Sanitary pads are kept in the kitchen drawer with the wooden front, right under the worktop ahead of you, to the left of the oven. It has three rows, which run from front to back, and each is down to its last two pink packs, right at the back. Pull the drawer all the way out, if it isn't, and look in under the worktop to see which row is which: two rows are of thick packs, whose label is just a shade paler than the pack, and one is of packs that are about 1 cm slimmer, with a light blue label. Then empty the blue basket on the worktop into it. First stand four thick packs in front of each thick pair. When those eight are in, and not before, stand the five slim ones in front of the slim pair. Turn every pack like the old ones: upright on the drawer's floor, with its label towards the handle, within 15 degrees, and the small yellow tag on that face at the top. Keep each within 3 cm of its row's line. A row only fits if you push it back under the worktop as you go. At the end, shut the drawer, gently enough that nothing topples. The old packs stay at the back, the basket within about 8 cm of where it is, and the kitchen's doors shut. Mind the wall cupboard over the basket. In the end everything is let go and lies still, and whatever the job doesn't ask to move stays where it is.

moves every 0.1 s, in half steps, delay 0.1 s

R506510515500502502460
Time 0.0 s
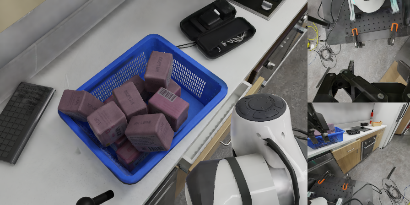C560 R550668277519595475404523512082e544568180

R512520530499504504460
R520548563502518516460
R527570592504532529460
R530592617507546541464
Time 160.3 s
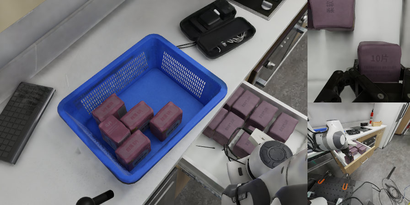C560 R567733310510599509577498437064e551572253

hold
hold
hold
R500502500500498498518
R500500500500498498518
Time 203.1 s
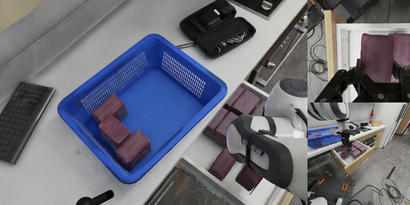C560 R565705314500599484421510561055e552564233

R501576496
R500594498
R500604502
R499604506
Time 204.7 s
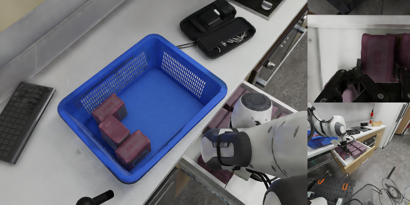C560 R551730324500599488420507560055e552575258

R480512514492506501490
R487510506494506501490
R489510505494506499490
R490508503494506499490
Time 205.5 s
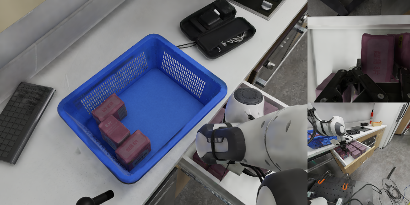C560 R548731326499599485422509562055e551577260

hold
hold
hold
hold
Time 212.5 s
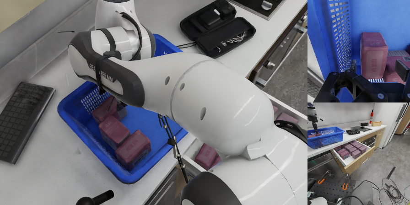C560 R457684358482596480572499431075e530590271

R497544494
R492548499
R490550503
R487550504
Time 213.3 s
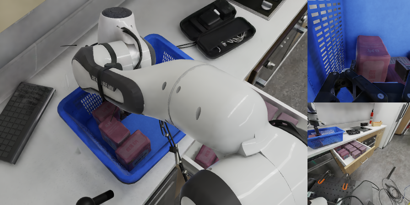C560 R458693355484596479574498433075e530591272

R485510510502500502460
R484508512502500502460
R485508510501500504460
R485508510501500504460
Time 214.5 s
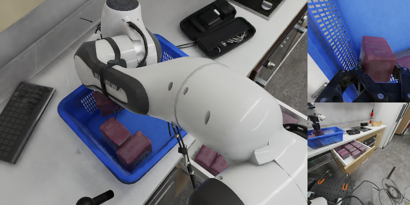C560 R459683363480598493543503410053e531586268

R618426479509634489490e518414385
R624426463507634491490
R632426444507630493490
R639426433507628495490
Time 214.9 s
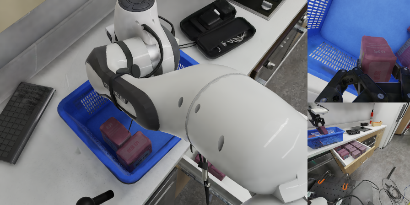C560 R477672365488599510472506404054e534575254

R647430422508624499490
R648434414508622499490
R651442404510618501490
R652446398510616501490
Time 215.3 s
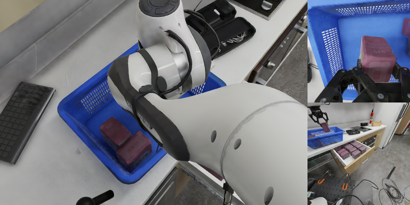C560 R495663358498599516426510433054e539567240

R655458389510612501490
R660466383510610501490
R661486377508606503490
R661500373508602503490
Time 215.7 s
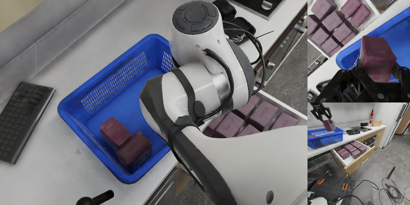C560 R520657345509598520401511490054e547562221

R653530372508592503490
R645554373509584505490
R626584381511572505490
R611604391513560506490
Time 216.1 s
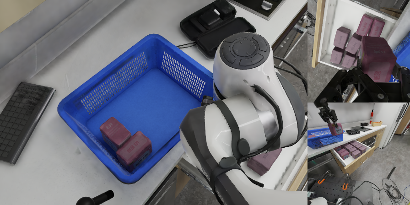C560 R540660331515597517405509530054e550562207

R591626403515548506490
R577638415515540506490
R559644435513530506490
R544644451509524505490
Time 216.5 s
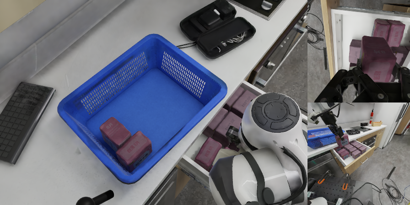C560 R555679316516597517416504554054e550562199

R530626473506516503490
R517610492504512502490
R507582507502508502490
R502560512502506502490
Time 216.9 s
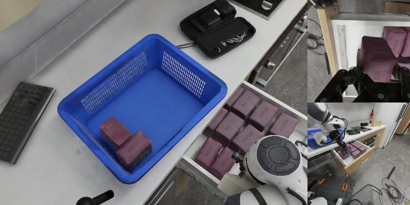C560 R561700308516597520420501560054e549562209

R502536514
R504516517
R506504519502506498490
R508496519502506498490
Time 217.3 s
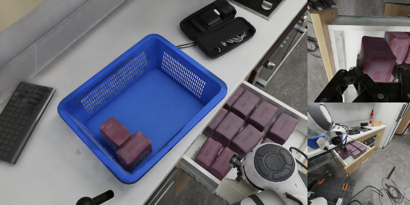C560 R560707308515597520421500561054e549562217

R508494519
R508496519
R506498515
R505500511
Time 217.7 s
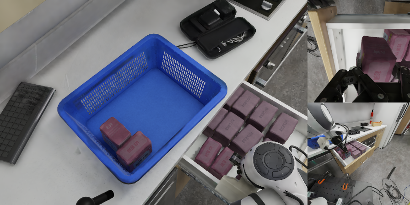C560 R561706309516597521421500562054e549562218

R501502504
hold
hold
hold
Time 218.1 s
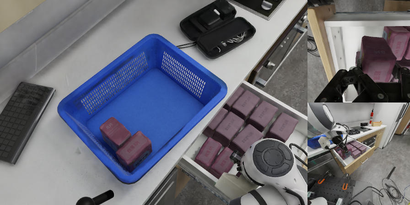C560 R561706310516597521422499563054e549562219

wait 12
R501512494
R501524492502498496490
R501548490
R499572492
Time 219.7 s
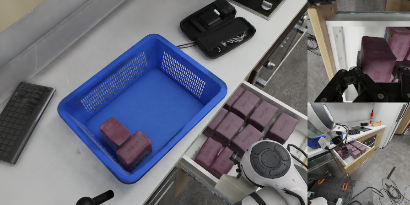C560 R562707309519596521422502562054e549562221

R490592499503500506490
R485604508503500510490
R480608516500500514490
R475610519500502516490
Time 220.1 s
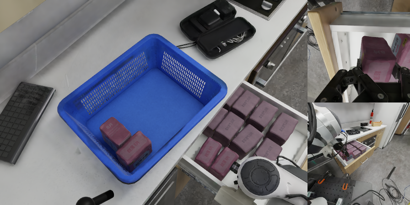C560 R564716306524594523421505561054e553564231

R465600524498502516490
R458588527496502516490
R447564536497502512490
R434544542497500510490
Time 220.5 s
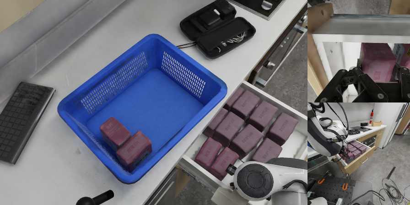C560 R563728309521595523421502562053e560569246

R426528547497500506490
R420520546497500506490
R422518545
R426518541496498503490
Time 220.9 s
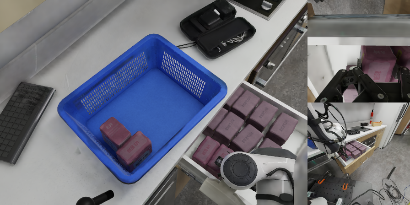C560 R554730317519595524422500562053e560572252

R439520533494498503490
R446520525494498503490
R462522513493498505490
R473522503493498505490
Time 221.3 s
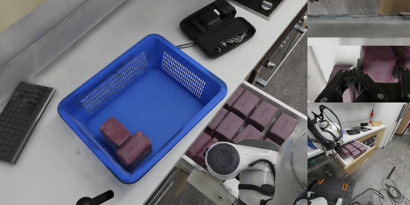C560 R547730322520595525422500562053e558573254

R482520496493498505490
R485520494494498503490
R487518494494498503490
R487518494494498503490
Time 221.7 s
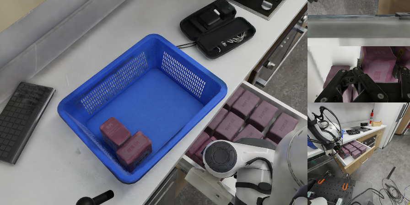C560 R546730323519595524422500562053e558574255

R487516494496498503490
R488512497
R492506499
hold
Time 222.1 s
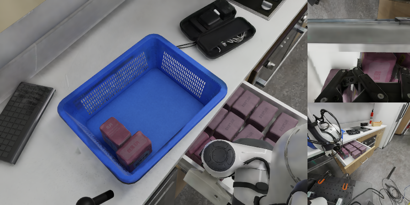C560 R544732322518596522421501562053e558575257

hold
hold
hold
hold
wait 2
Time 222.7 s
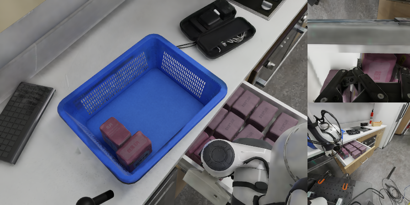C560 R544733322518596522421501562053e558575257

hold
hold
hold
hold
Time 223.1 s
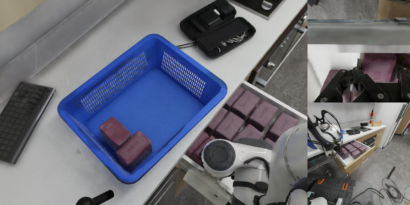C560 R544733323518596522421500562053e558575257

hold
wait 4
R502498498500500500514
R502498498500500500513
R501498496498500500513
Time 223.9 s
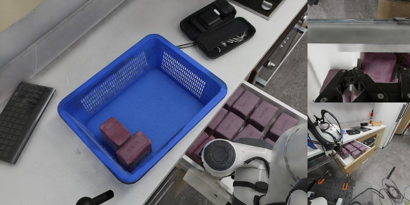C560 R544732323517596522421500562055e558575257

R501498496498500500508
R499484494
R497470492
R493442489
